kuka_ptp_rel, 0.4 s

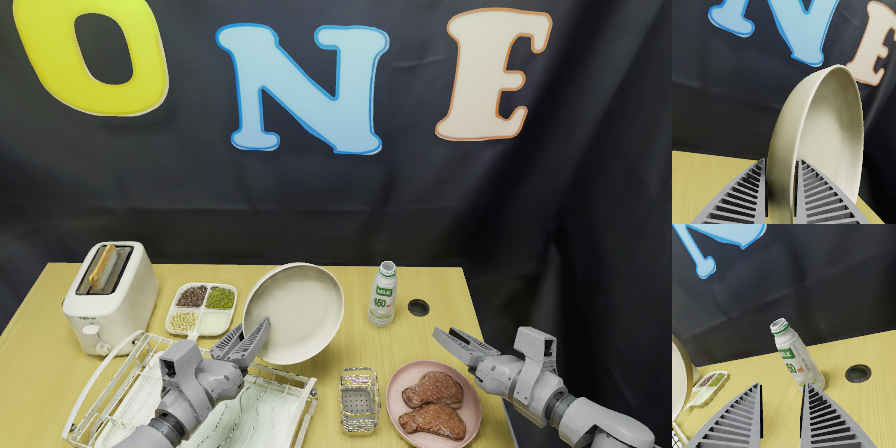R joints -89 -56 25 -117 79 -25 14, 527 -276 205, 79 51 -35, 34 -83 -44, 39. L joints 65 67 30 -131 -66 -17 19, 526 102 231, 89 -44 -13, -37 -85 38, 27. Camera 0 -22 963, 75 -3 -66, -1 -100 3

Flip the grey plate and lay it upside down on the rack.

R: PTP_REL {A1 0.01, A2 0.01, A3 0.12, A4 0.06, A5 0.01, A6 -0.10, A7 0.10}
R: GRIP(40.3)
L: PTP_REL {A1 9.76, A2 -9.56, A3 -1.13, A4 19.73, A5 30.97, A6 -25.21, A7 2.87}
L: GRIP(0.0)
